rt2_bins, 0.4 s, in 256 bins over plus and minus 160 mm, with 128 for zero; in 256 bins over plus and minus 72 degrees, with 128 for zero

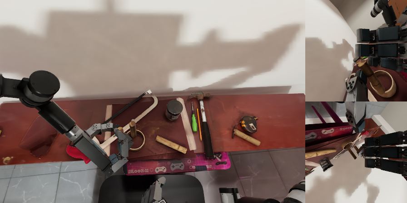R 223 21 103, 85 29 -45, -30 -44 -85, 28, tips -111 -68 128, -100 -101 128, -76 -118 128, -53 -137 120. L 429 129 137, 76 -65 -1, -65 -76 2, 0, tips -114 73 124, -103 103 115, -52 84 98, -32 104 94. Base. Camera 221 56 734, 49 -5 -87, -1 -100 6

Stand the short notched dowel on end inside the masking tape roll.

0 128 128 128 128 128 128 194 128 128 128 128 128 128 128 128 128 128 128 128 121 113 127 129 126 124 255 128 128 128 128 128 128 128 128 128 128 128 128 128 128 128
